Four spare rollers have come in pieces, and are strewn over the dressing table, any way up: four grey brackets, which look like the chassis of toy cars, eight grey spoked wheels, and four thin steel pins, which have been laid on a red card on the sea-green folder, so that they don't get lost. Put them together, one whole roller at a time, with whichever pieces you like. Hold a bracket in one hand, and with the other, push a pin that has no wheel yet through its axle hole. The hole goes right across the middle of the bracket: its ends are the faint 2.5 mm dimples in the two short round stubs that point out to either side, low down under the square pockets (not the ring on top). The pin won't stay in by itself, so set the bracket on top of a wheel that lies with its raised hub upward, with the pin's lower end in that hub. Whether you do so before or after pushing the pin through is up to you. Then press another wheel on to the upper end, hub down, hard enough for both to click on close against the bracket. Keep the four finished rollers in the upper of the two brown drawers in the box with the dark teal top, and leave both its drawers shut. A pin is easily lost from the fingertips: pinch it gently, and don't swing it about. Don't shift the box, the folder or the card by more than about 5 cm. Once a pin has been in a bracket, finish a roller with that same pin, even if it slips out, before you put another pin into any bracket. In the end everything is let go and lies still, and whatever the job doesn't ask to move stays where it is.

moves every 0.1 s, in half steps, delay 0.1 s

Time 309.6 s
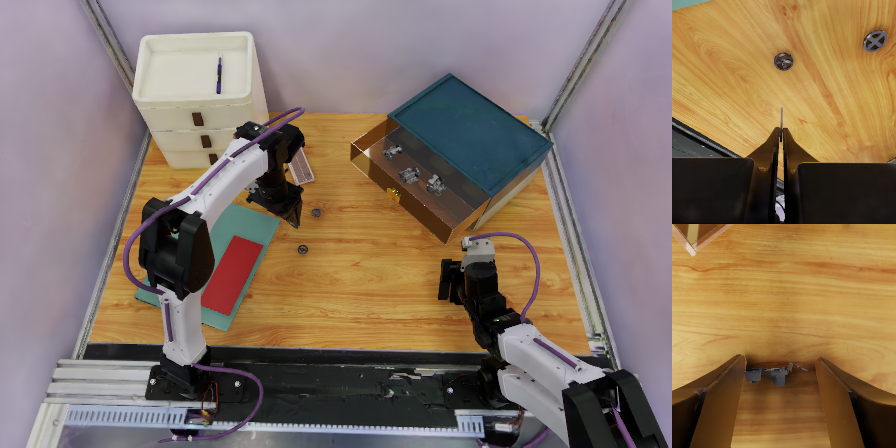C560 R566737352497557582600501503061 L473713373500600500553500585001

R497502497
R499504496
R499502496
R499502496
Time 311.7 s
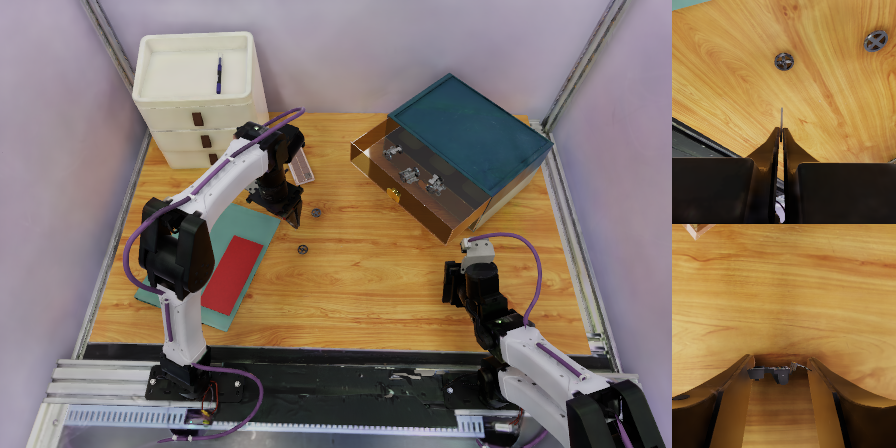C560 R567736350497559580600500504047 L473713373500600500553500585001

R450406528504498501500
R433428532
R428456531504500499500
R430470535
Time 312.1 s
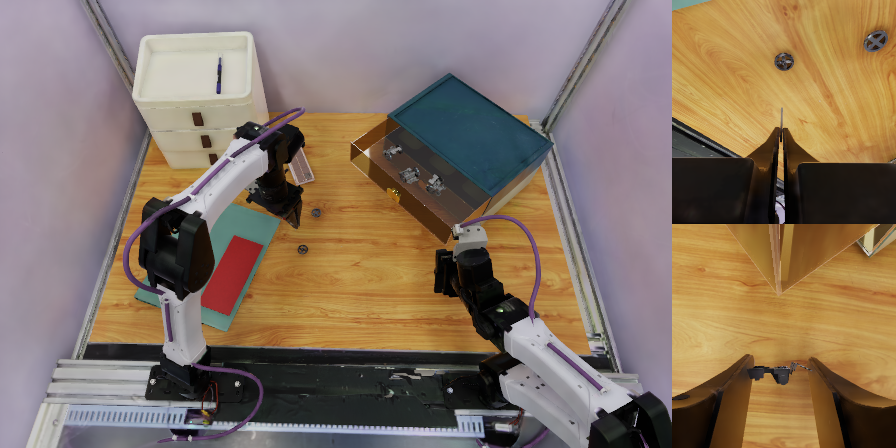C560 R555728351491563577599500512047 L473713373500600500553500585001

R427458546511506502500
R418442558519506506500
R412444564522506509500
R406452564523504511500
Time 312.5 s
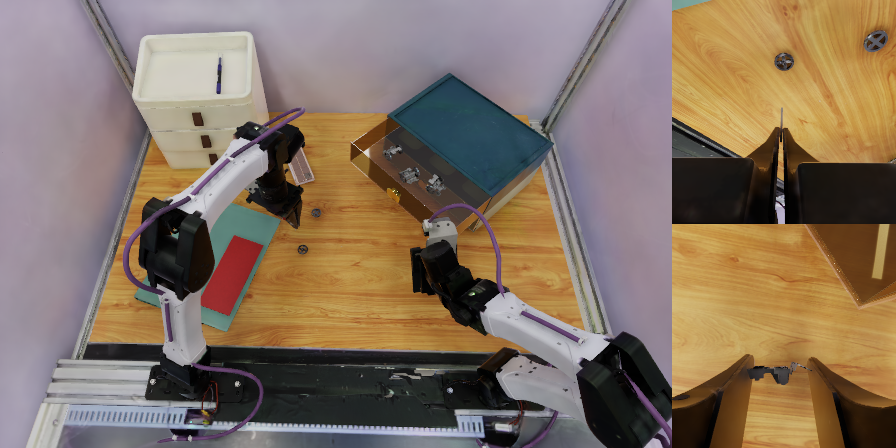C560 R545728354491566575599497514047 L473713373500600500553500585001

R407458562523504511500
R432456555523506511500
R446466551524506513500
R457476547524506513500
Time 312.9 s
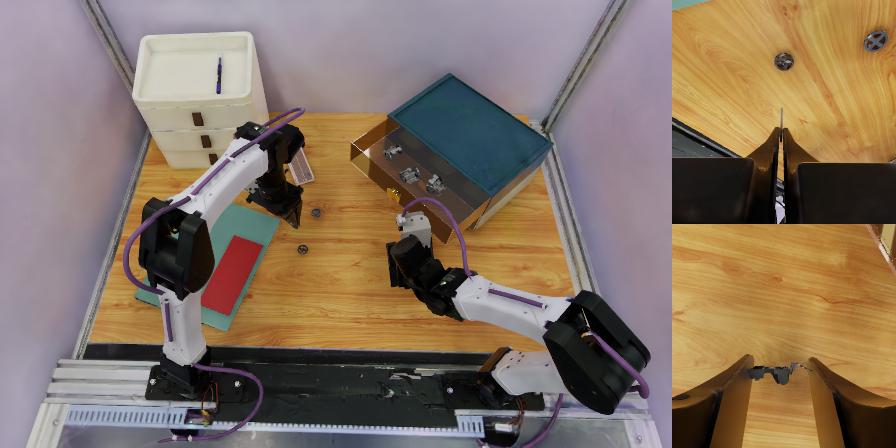C560 R535730357490565575599497516047 L473713373500600500553500585001

R457488542521504512500
R459490540519502512500
R462484538521502512500
R467474535521504512500
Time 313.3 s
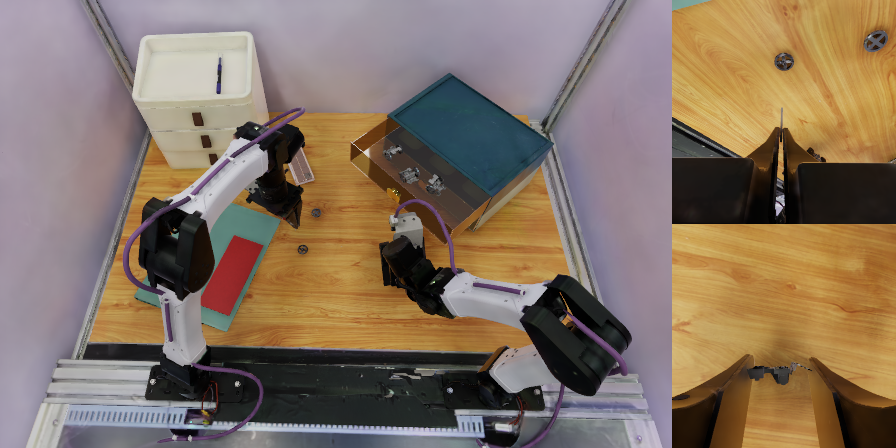C560 R532734360489565575599498516047 L473713373500600500553500585001

R473476531518504511500
R479480526518504509500
R484484527518504509500
R485488524515504507500
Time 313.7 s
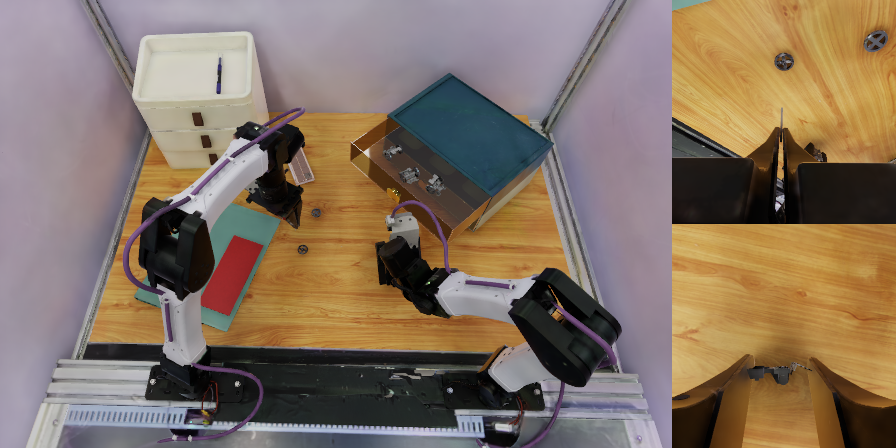C560 R530735361488563576599499517047 L473713373500600500553500585001

R488492521515504507500
R489490518515504506500
R491486518515504506500
R491480518515506506500
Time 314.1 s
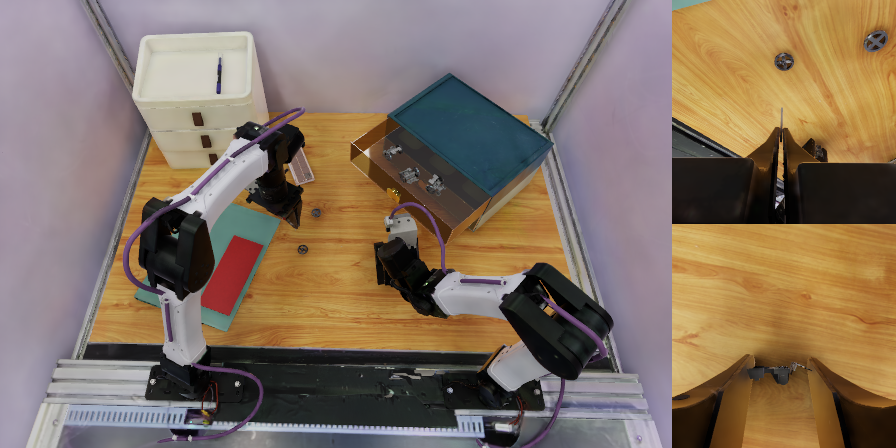C560 R529737361487563577599499517047 L473713373500600500553500585001

R491478518515504506500
R493480515512504504500
R494480515512504504500
R496482512512504504500
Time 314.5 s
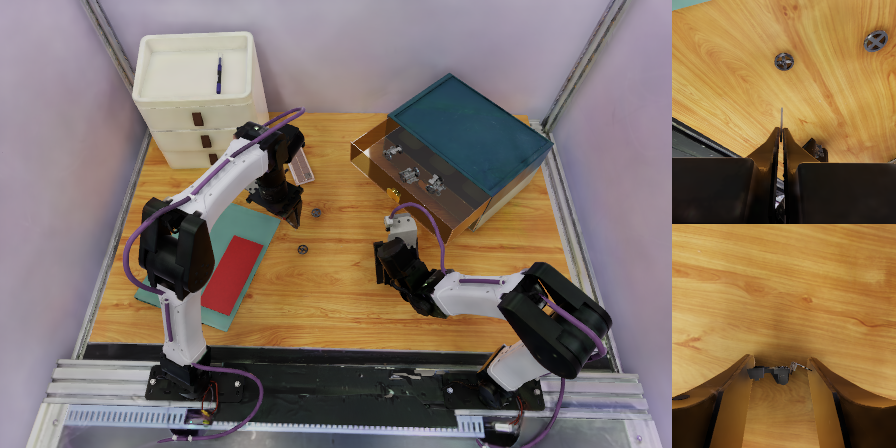C560 R529736362487561578599500516047 L473713373500600500553500585001

R497486510510504503500
R498492505
R499494503
hold
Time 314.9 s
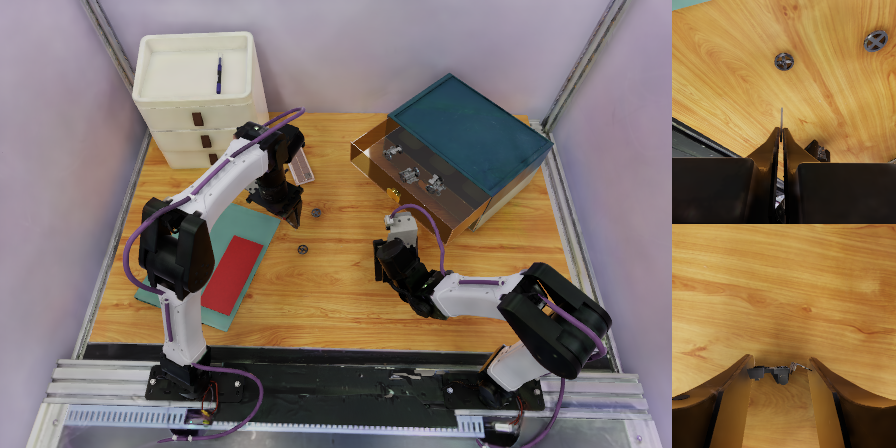C560 R528734364488557581599501514047 L473713373500600500553500585001

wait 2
R500508500
R499516498
R500524500
R501530497
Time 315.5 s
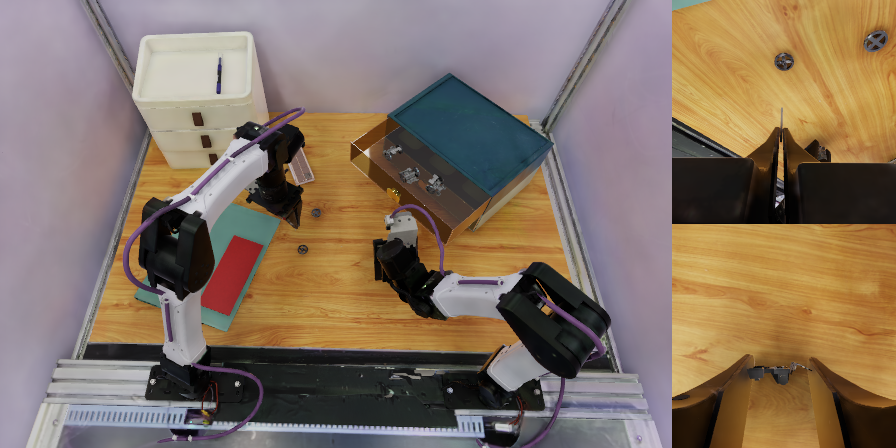C560 R528736364488557581599501514047 L473713373500600500553500585001

R500522500
R498510501
R498504501
R499506498
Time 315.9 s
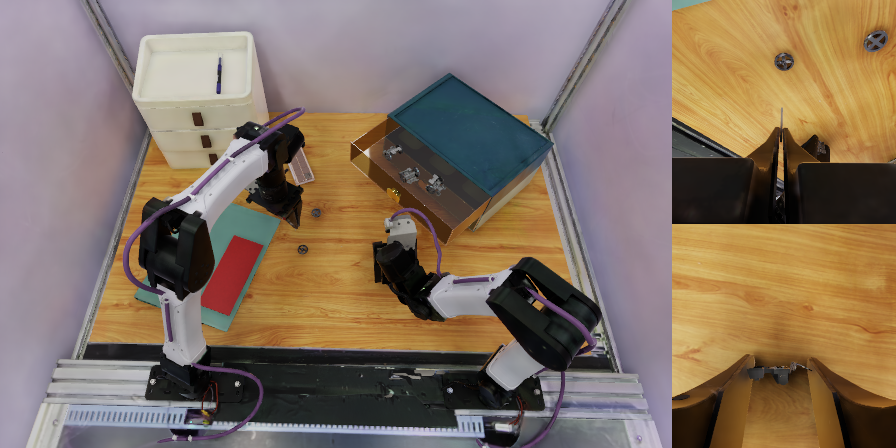C560 R528738364488557581599501514047 L473713373500600500553500585001

R499506498
R499506498
R499506498497498499514
R501506497497498499510
R501506497497498499508
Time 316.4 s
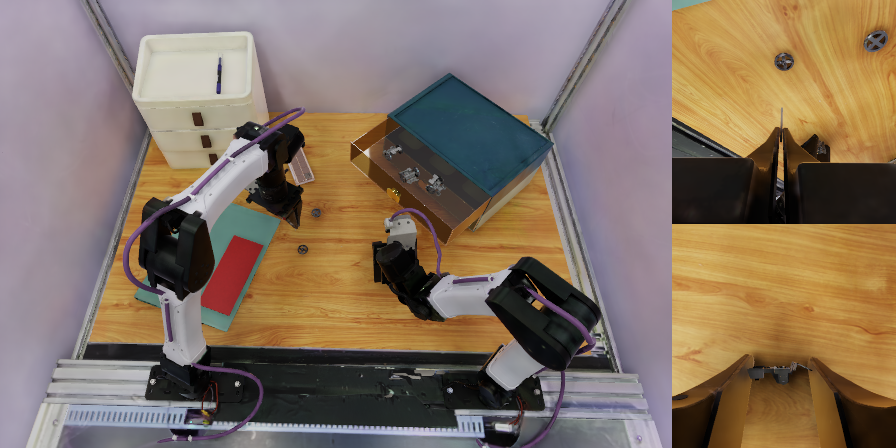C560 R528737364488556582599501514058 L473713373500600500553500585001

R501506497
R501506497
R501506497
R502494489509498501505
R504482480522498503505
R505472473533500503500
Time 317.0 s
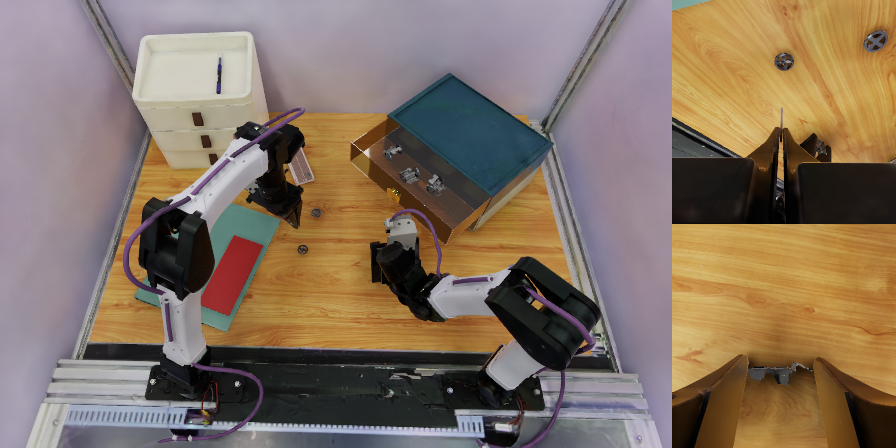C560 R528737362486552584599502515061 L473713373500600500553500585001

R509462471537502502500
R509454482539504503500
R508446493541506507500
R504438499541506509500
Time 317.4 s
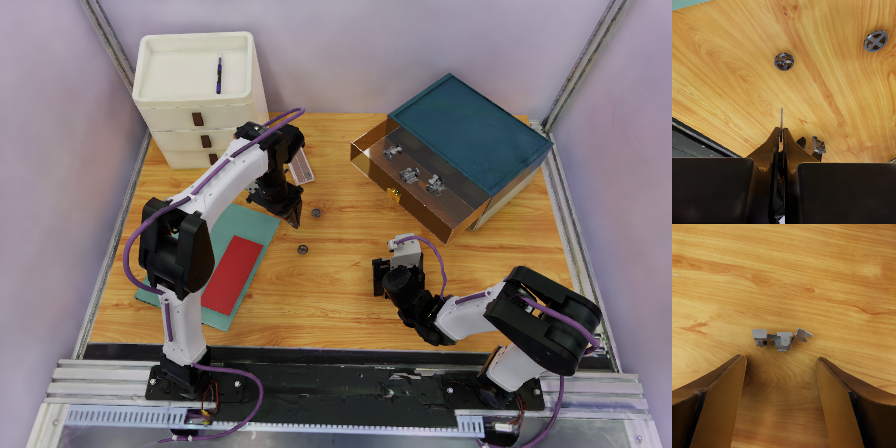C560 R529737357484543589598499518061 L473713373500600500553500585001

R499434503542506511500
R496442508533506510500
R499454511524508509500
R501462515517508507500
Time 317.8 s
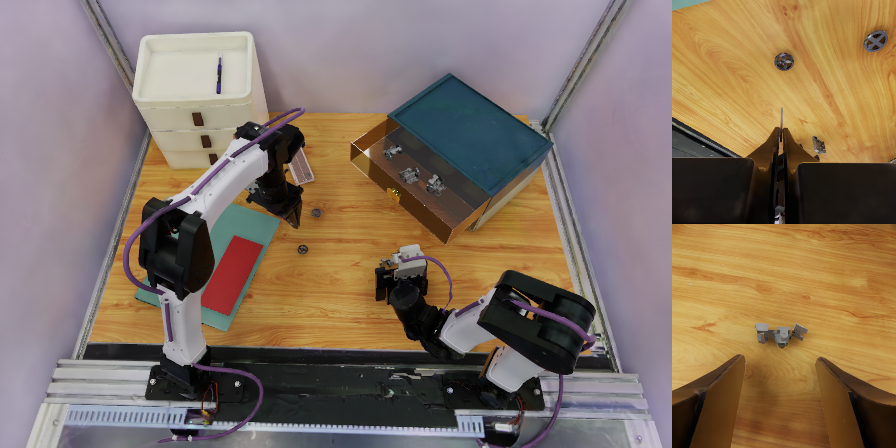C560 R529732356483530594598500518061 L473713373500600500553500585001

R499470511512506504500
R501478508509504501500
R502482506509504501500
R499484504507504502500
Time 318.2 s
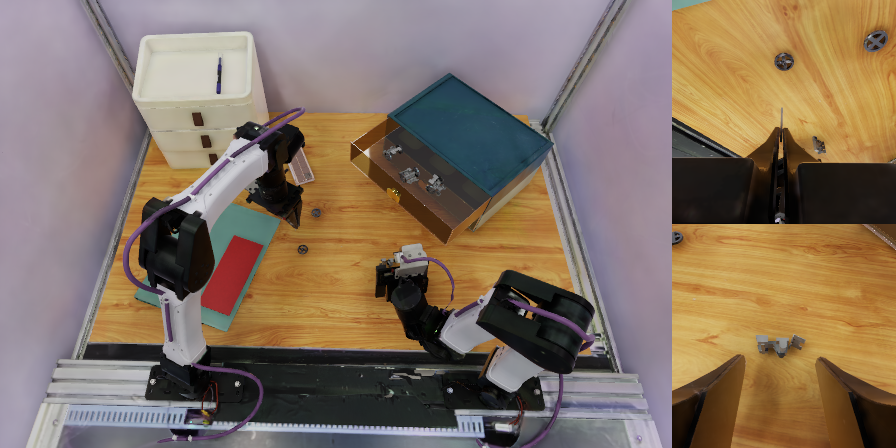C560 R529730357484527595599501516061 L473713373500600500553500585001

R499488503
R501494502
hold
hold
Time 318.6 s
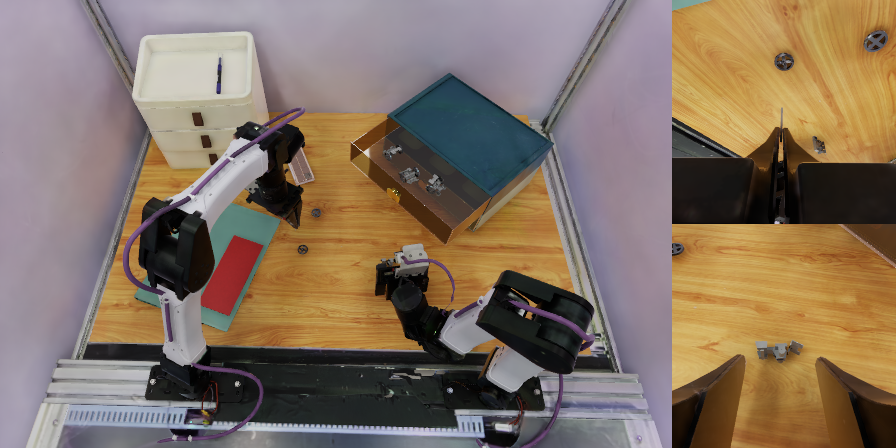C560 R529729357486525596599501515061 L473713373500600500553500585001

hold
R495510510
R494520519
R493526523
R490522525
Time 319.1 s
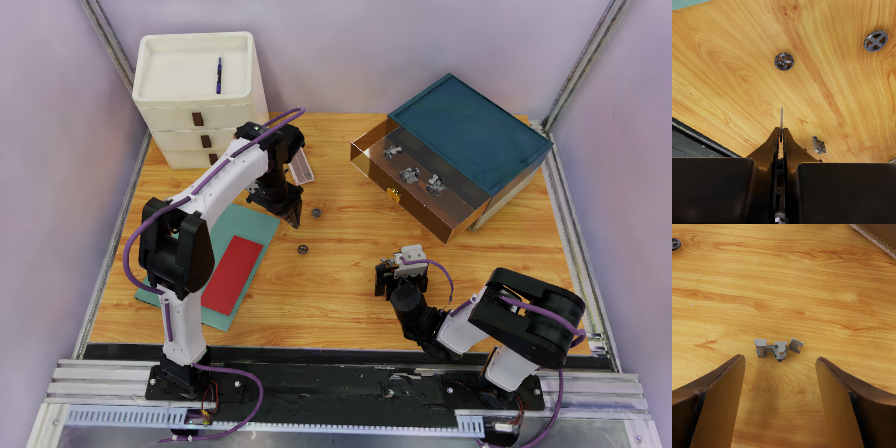C560 R530733357487527596599498514061 L473713373500600500553500585001

R481506526505498507500
R478498527505498509500
R479498524505496509500
R483500525503498509500
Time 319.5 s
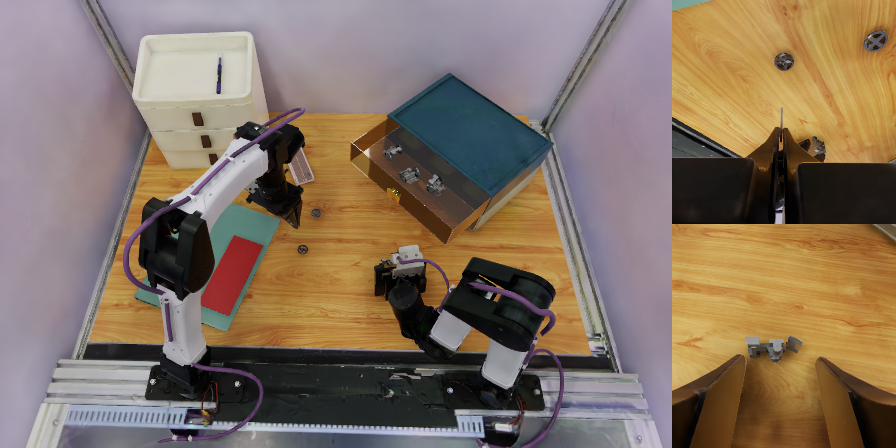C560 R530735360488526596599498513061 L473713373500600500553500585001

R484504522503496508500
R482502521502496506500
R482496517502496506500
R484494514502496506500
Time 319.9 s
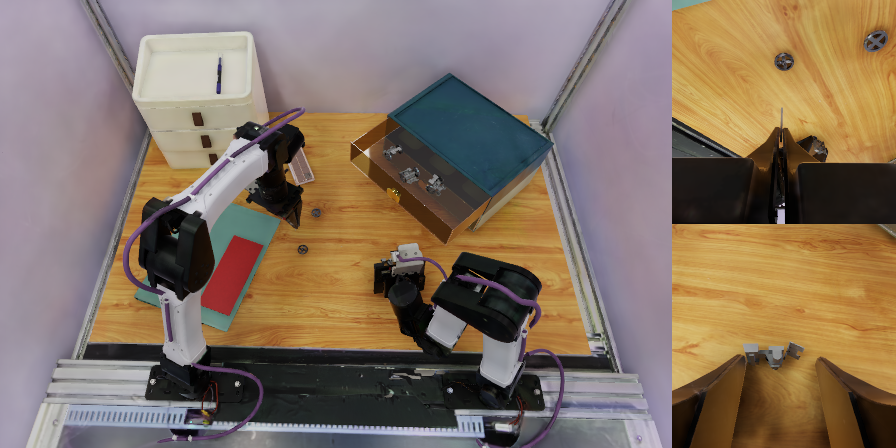C560 R529737361487526596599499514061 L473713373500600500553500585001

R487496511502498506500
R489496510
R489496510
R490496508
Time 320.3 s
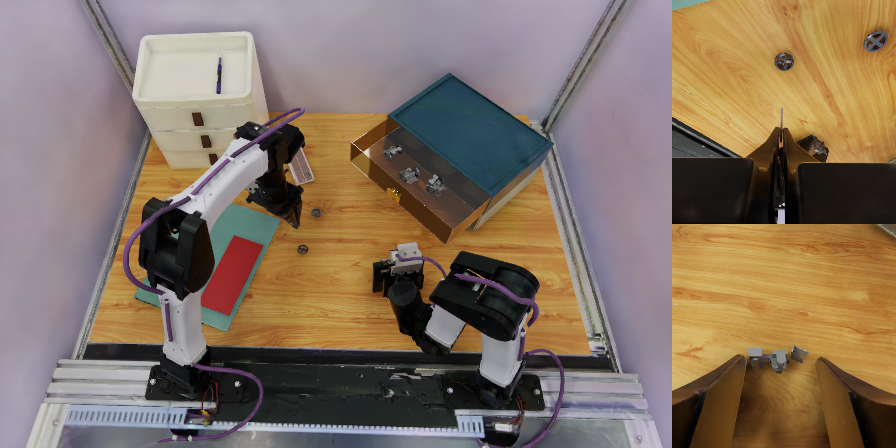C560 R529736362487525596599500514061 L473713373500600500553500585001

R493498505
hold
hold
hold
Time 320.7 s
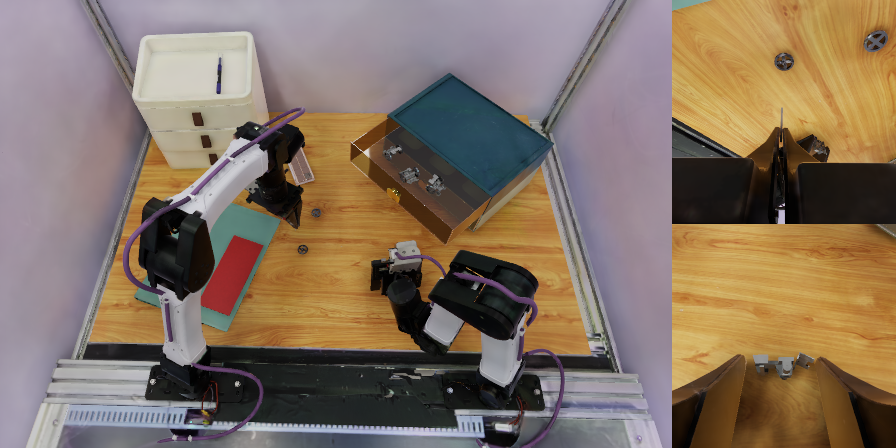C560 R528736363486524596599501515061 L473713373500600500553500585001

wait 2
R500500500500500500494
R500500500500500500494
R500500500500500500488
R500500500500500500488
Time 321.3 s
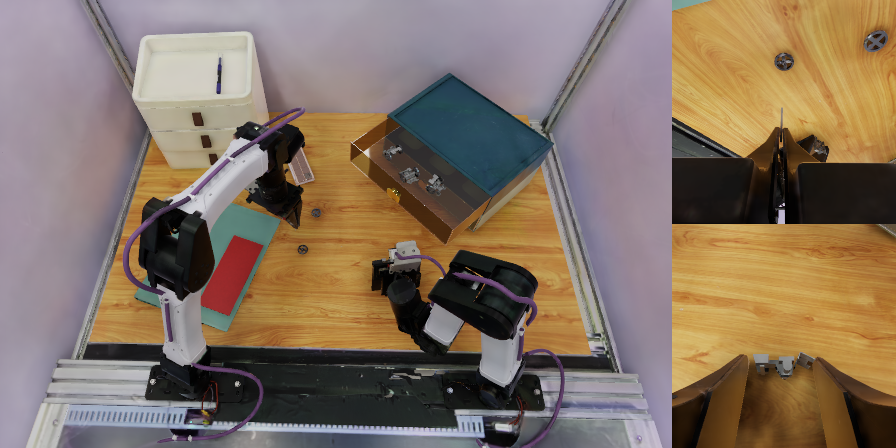C560 R528736363486524596599501515054 L473713373500600500553500585001

R500500500500500500488
R500500500500500500488
R500500500500500500488
R500500500500500500494
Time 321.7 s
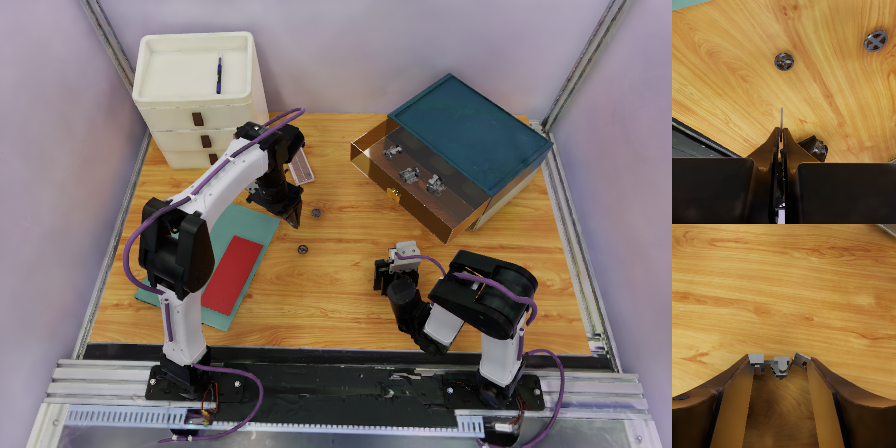C560 R528736363486524596599501515046 L473713373500600500553500585001

R500500500500500500494
R502478499500500500494
R502458499500500500504
R494436500
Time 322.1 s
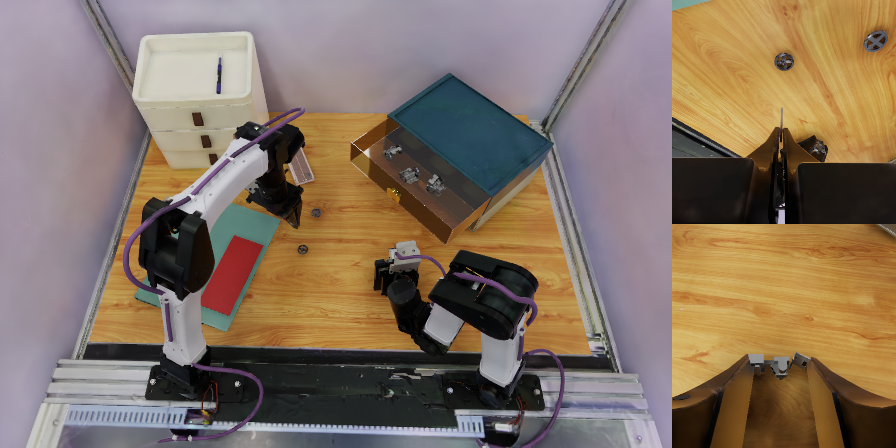C560 R528735363486524596599501515046 L473713373500600500553500585001

R485424501
R462446500498482494500
R446474497495466487500
R428502493493452481500
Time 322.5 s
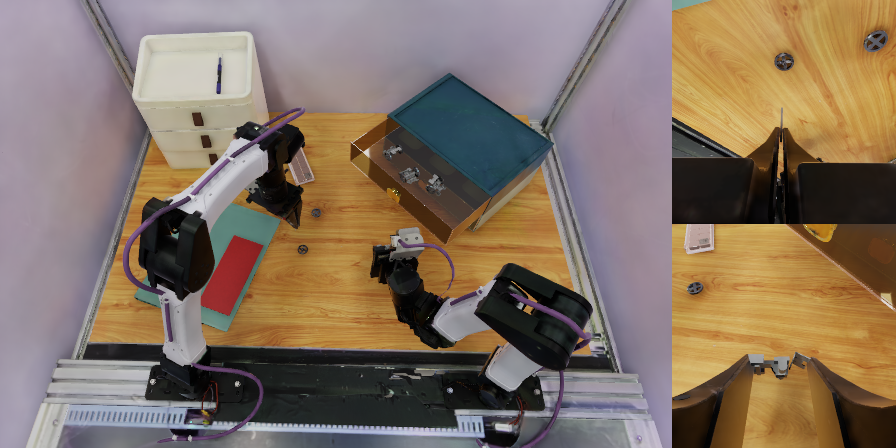C560 R523721365481519596598506518046 L473713373500600500553500585001

R414508496495444480500
R403500500499440485500
R401502500502438487500
R399500497502436487500
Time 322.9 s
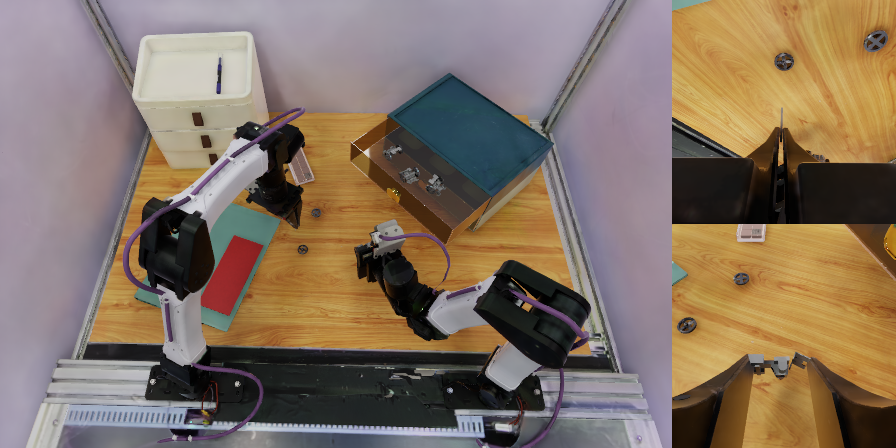C560 R511721366459522588591501542046 L473713373500600500553500585001

R397496495505436490500
R395492496506436492500
R396494494505434490500
R398498493505434490500
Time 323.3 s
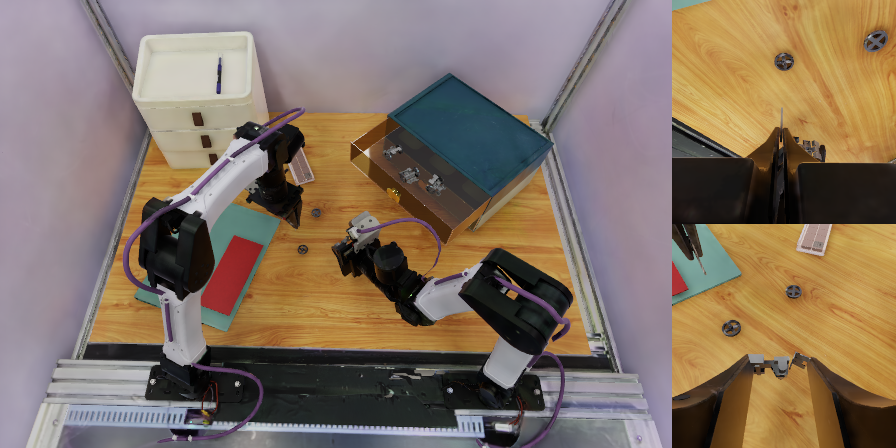C560 R496721367436522574575497566046 L473713373500600500553500585001

R400500492503434490500
R410512495501450491500
R425524498499464492500
R449524494500478494500
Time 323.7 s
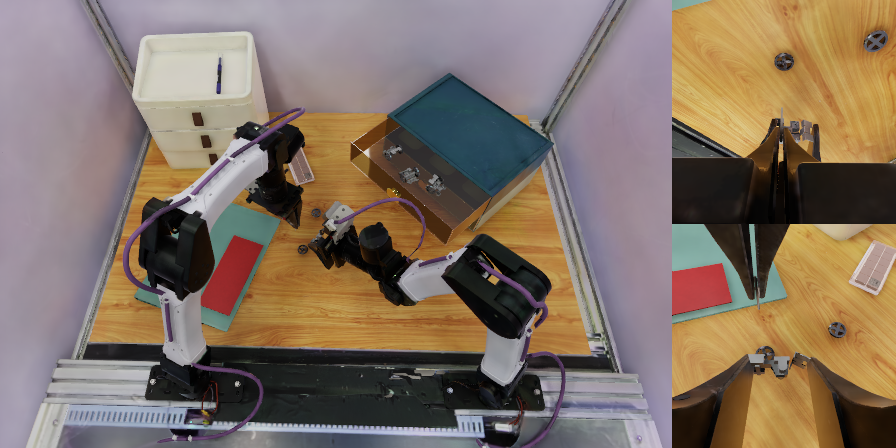C560 R482720370421522557558495581046 L473713373500600500553500585001

R463526498500486494500
R468518500501490497500
R468512505502492499500
R469510502502494499500
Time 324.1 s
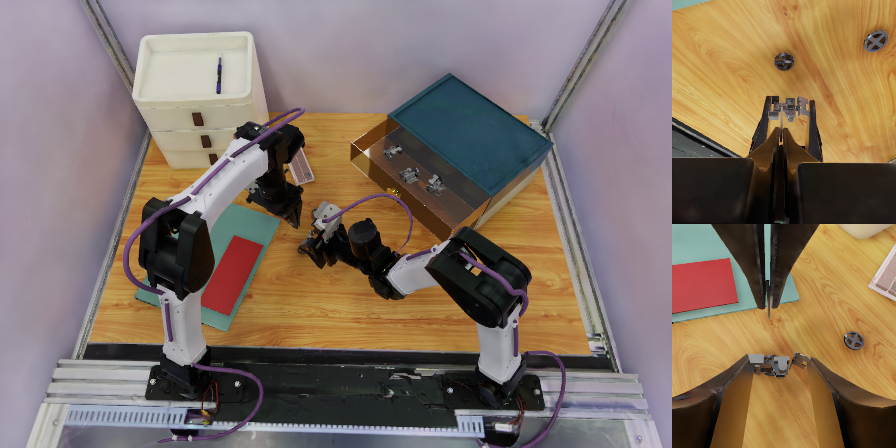C560 R479725372420525554555495583046 L473713373500600500553500585001

R474504498502494499500
R474500498504494501500
R473500496504494501500
R473504496504494501500
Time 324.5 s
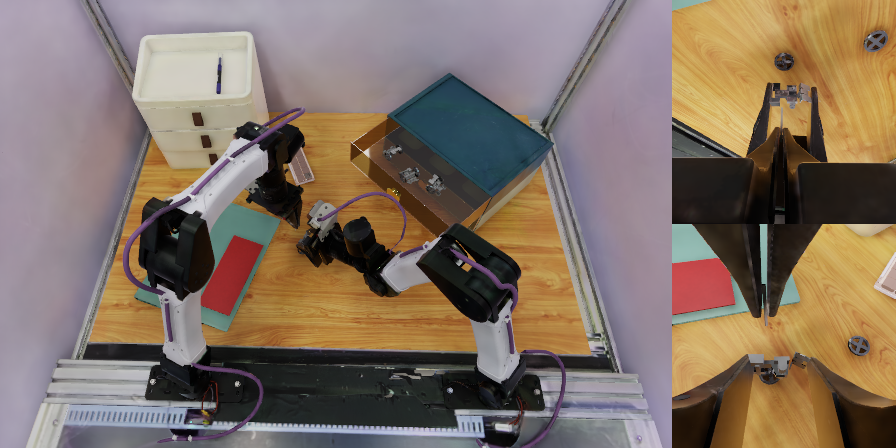C560 R477727373420525554555495583046 L473713373500600500553500585001

R473504496504494501500
R475496496505494502500
R479490495505496502500
R480484492505496502500
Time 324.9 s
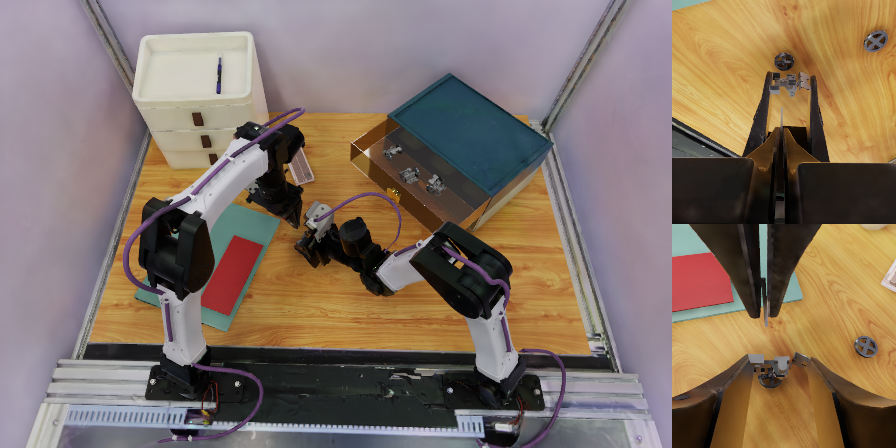C560 R476729374420527554554495584046 L473713373500600500553500585001

R482484491505496502500
R483484493505496502500
R485486493505496502500
R488486496505496502500
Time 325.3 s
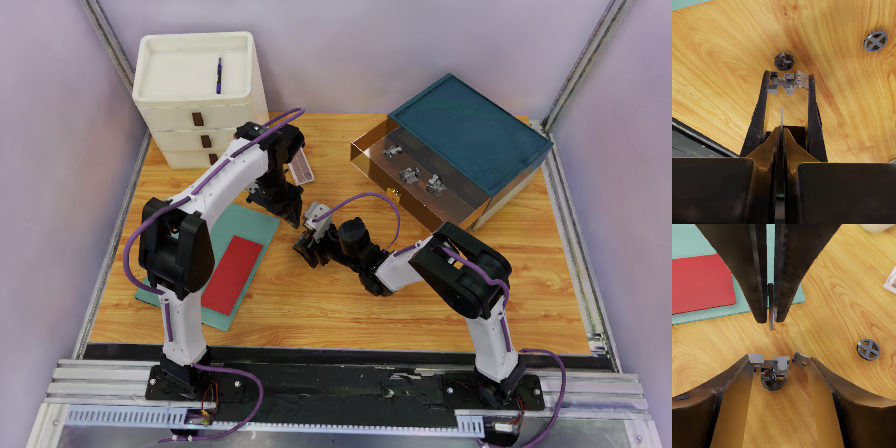C560 R474729373419526553554495584046 L473713373500600500553500585001

R492490496
R497492499
R498494501
R500496500
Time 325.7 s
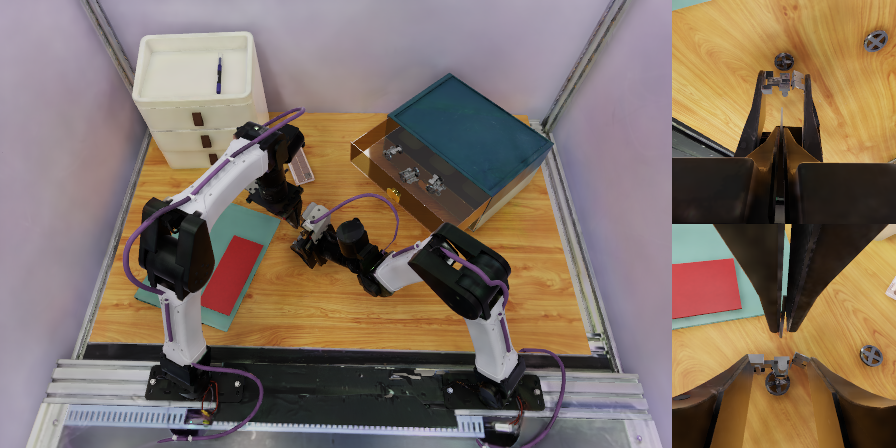C560 R474728373419525553553494585046 L473713373500600500553500585001

hold
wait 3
R499504498 L502512499
R499510498 L506522498
R499516498 L508532497503500501500
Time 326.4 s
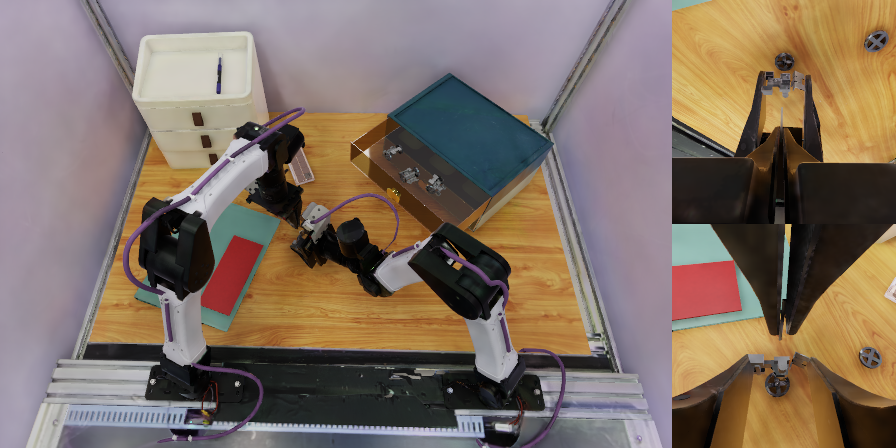C560 R473727373418524553553493585046 L473714372500600499553501585001

R499522498 L511534501
R501526496 L512522504
R502528495 L513518506506498500500
R502524495 L511516507507498502500
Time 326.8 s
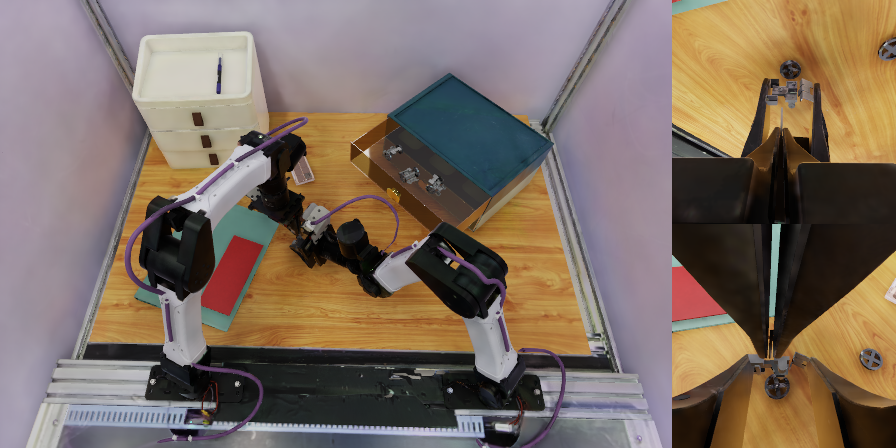C560 R473728373418523553553493585046 L473718371499600499554501584001

R502524495 L510520503
R502524495 L510514503
R502526493 L510514503
R502528493 L508516504
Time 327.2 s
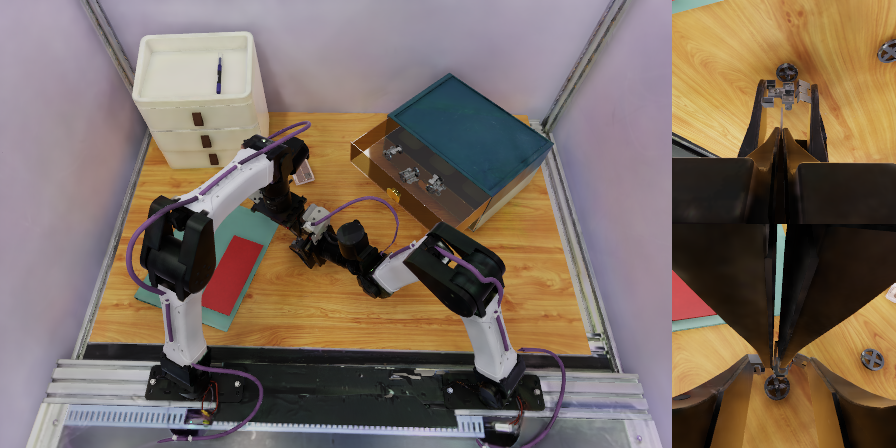C560 R473729373418522553553493585046 L474720372499600500553500584001

R504528492 L507520502
R504528492 L507520502
R504526494 L507514502
R504522494 L507512502
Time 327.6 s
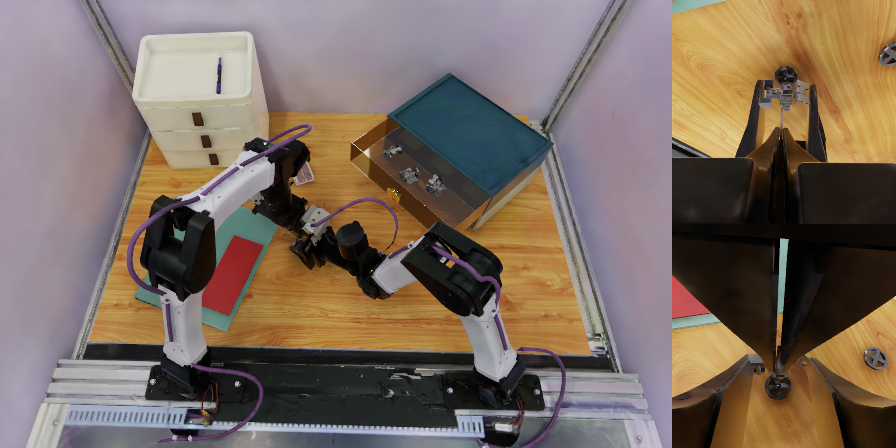C560 R473730373418522553553493585046 L474722371499600501553500585001

R504522494 L507508502
R504522494 L507506502
R504522494 L505506502
R504520492 L505506502
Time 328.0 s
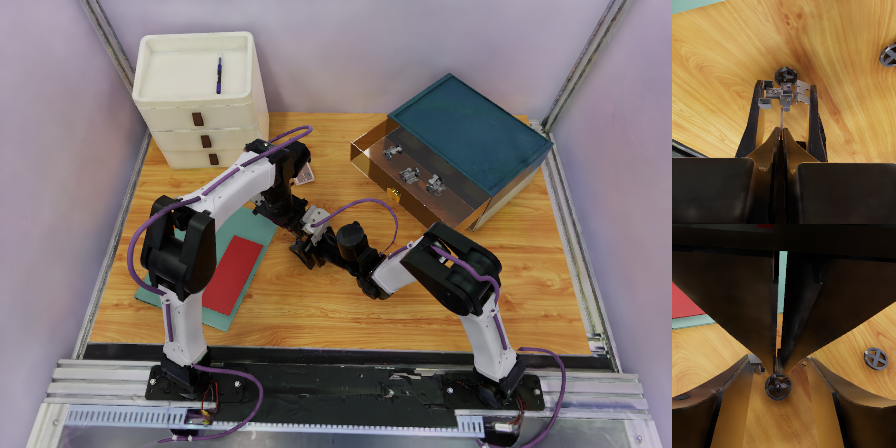C560 R473730373418522553553493585046 L475723371499600501553500585001

R504518492 L505506502
R504512494 L503504503
R504510494 L501504504
R505508496 L498504501
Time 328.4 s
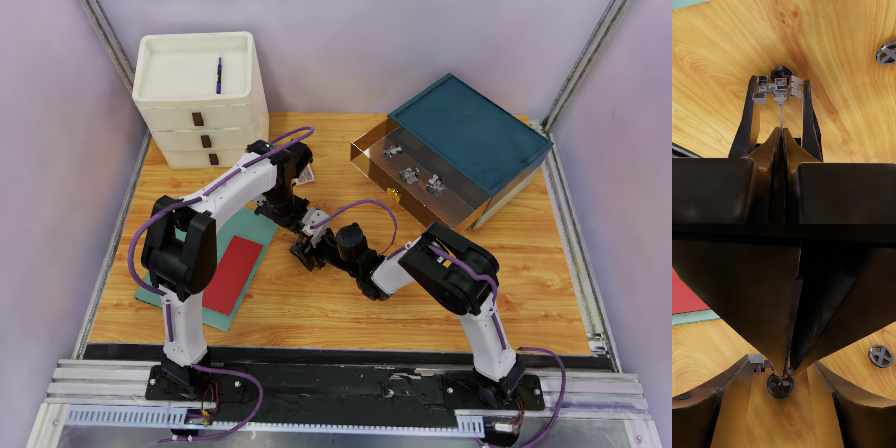C560 R472732373418523552552493585046 L475723372499600502553499585001

R506508498 L497504499
R506508498 L497504497
R504504499 L499504498
R504504499 L499502496
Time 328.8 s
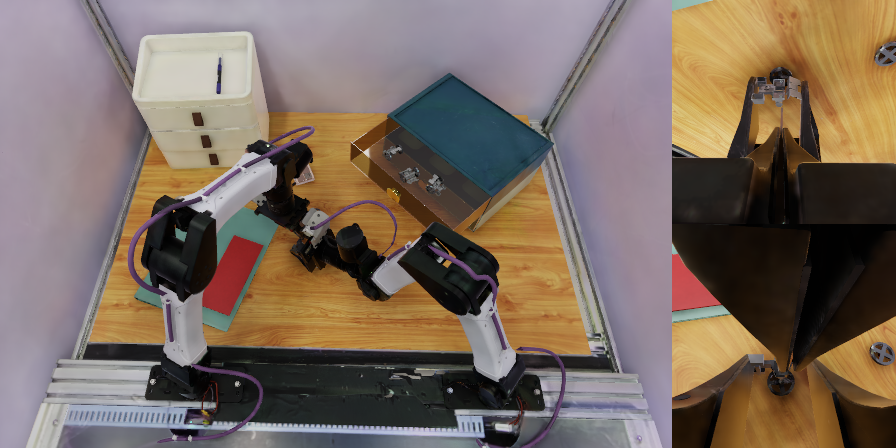C560 R473732372418524552552493585046 L475723372499600502553499585001

hold
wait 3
L499502498
L499502496
L499502496
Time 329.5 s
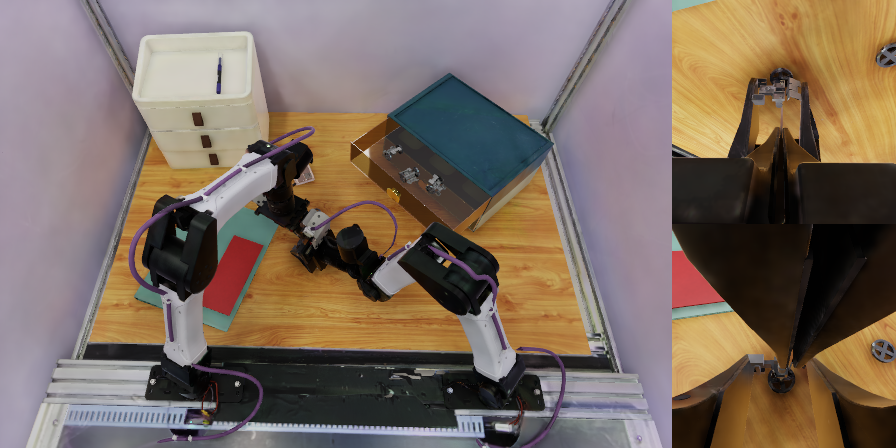C560 R473733372418524552552493585046 L475724372498600502553499585001

hold
hold
hold
hold
hold
hold
hold
hold
L503496501
L503496501
L503496501
L503496501
L503498501
L503498503
L503498503
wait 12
L501502502
L501506502
L501506502
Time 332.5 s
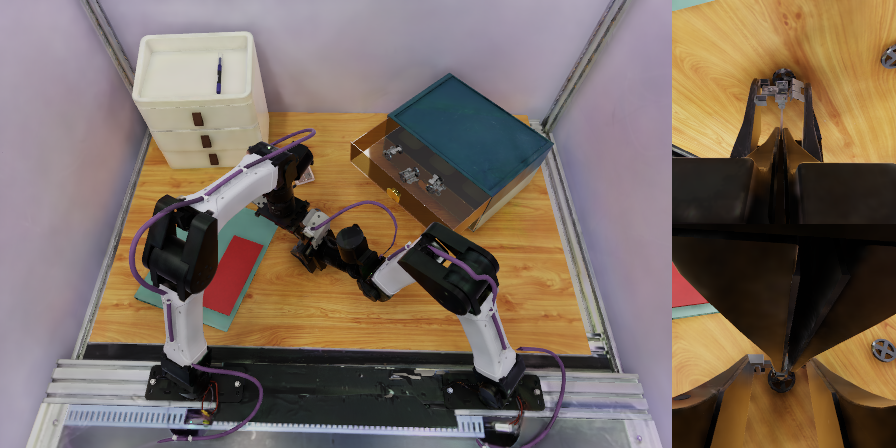C560 R473733372418524552552493585046 L475724371498600502553500585001

L500506500
L499506498
L499506496
L499506496
L499506496
L499506496
L497506497
L497506497
L497506497
L497506497
L497506497
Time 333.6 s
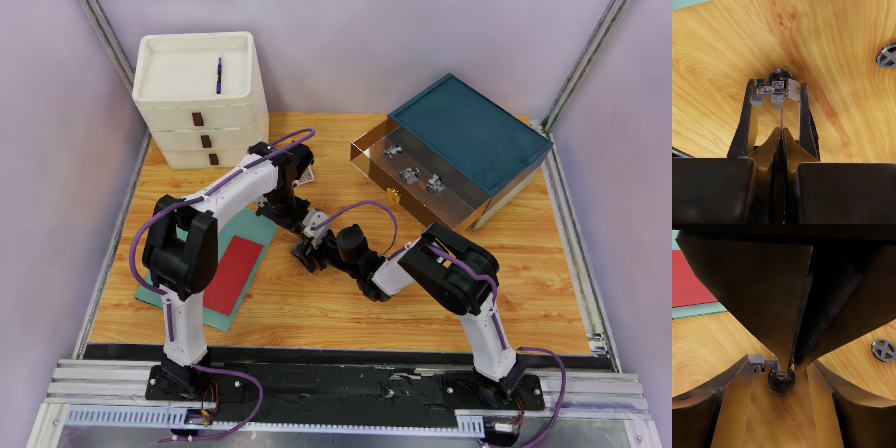C560 R473733372418525552552494585046 L476725372499600502553499585001

L499506496
L499504496
L499504496
L497504497
L499504496
R499496503 L499502496
R499494503
R499494503
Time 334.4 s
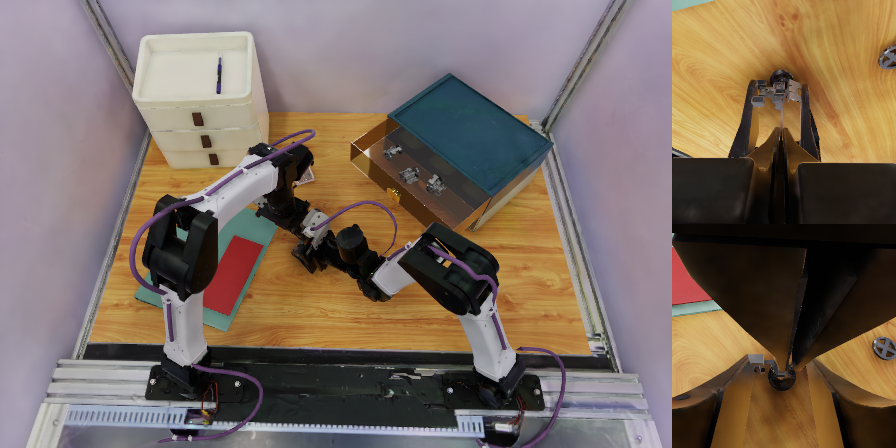C560 R473733372418525552552494585046 L476725372499600502553499585001

R498496501 L499502498
R496494501 L497504499
R496494501
R499494503
R497492503
R497492503
R496492501
R497492503
R497492503
R497492503
R497492503
R497492503
R497492503
R496492501
R497492503
R497492503 L497496497
R499492504 L496494495
R497492503 L496494495
R497492503 L496494495
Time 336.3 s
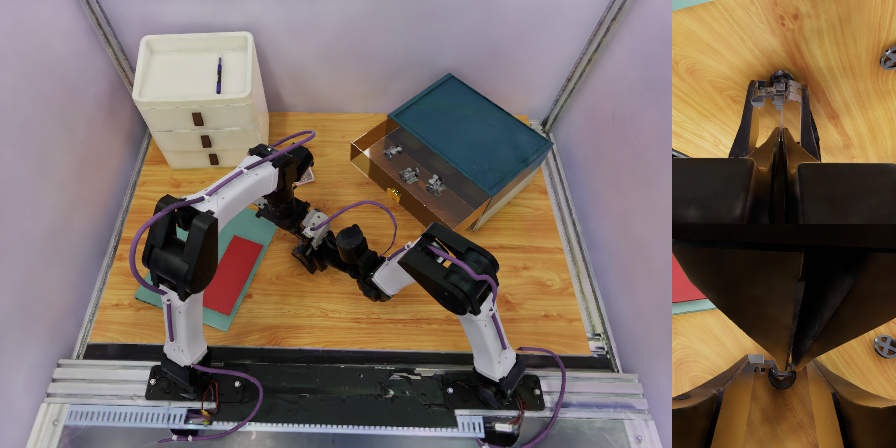C560 R474734372419526552552494585046 L476725371499600502553499585001

R497492503 L496494495
R497492503 L496494495
R497492503 L499494496
R497494503 L499494496
R499494503 L499496496
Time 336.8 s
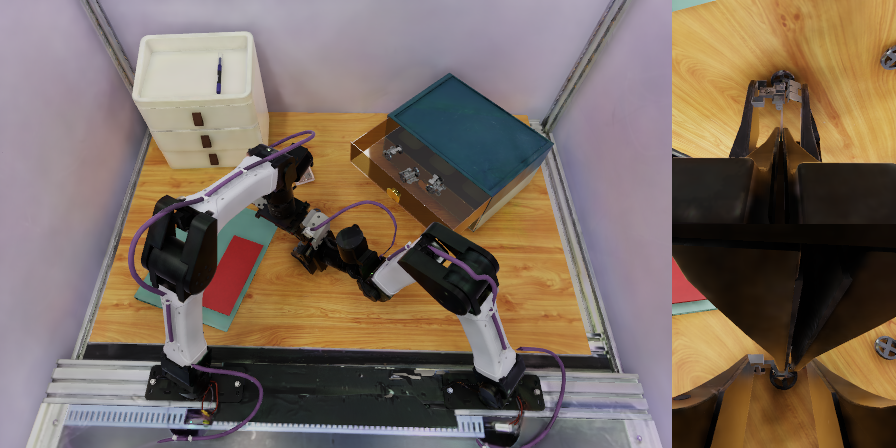C560 R473733372418525552552494585046 L475725371499600502553499585001

R499496503 L497496497
R499496503 L499498496
hold
hold
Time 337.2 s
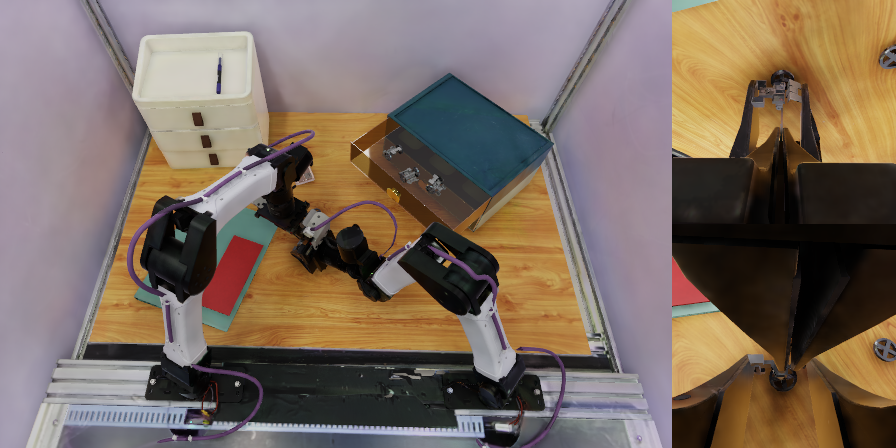C560 R473733372418525551551494586046 L475725371499600503553498585001

hold
L499502496
L496502495
L496502495
L496502495
L499502496
L499502496
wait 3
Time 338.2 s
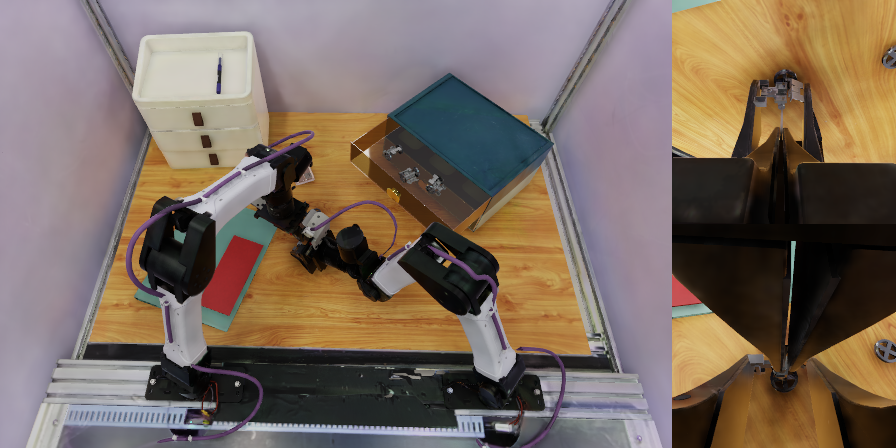C560 R473732372417524551551494586046 L475725371498600502553499585001

R502506499
R506510498 L506500498
R506512498 L506500498
R506512498 L506500498
R506512498 L504500499
R506512498
R506512500 L501504502
R506510500 L499508503
R508512499 L501514504
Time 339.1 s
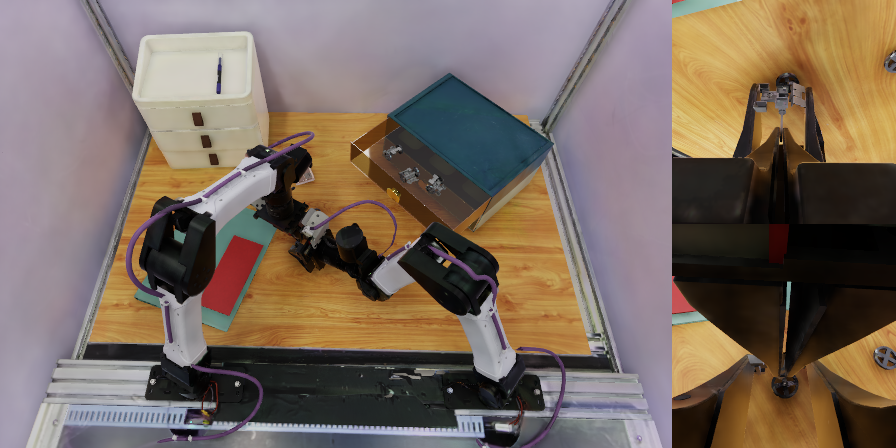C560 R472732372417523551551494586046 L474725371497600503553499585000

R508514499 L505518502
R509514501 L505520502
R509514501 L508522504
R509516501 L508526504
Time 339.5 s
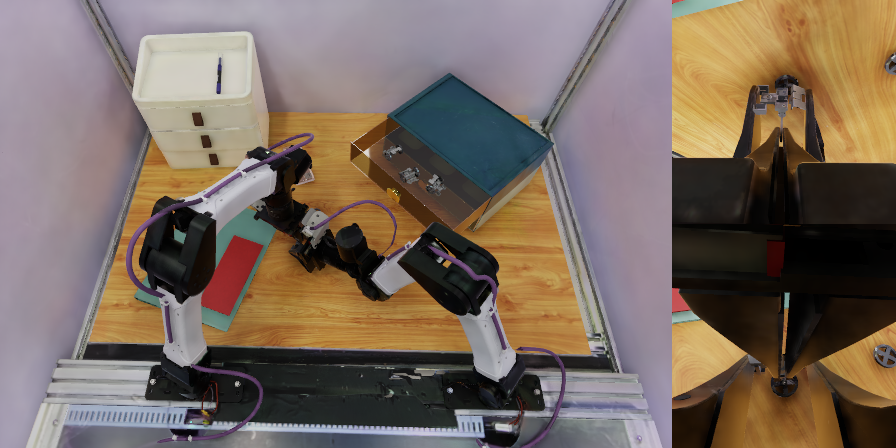C560 R472732372417523551551494586046 L475726371498600503553498585000

R510518503 L510528505
R510518503 L508526506
R509516501 L508524506
R509516501 L508522504
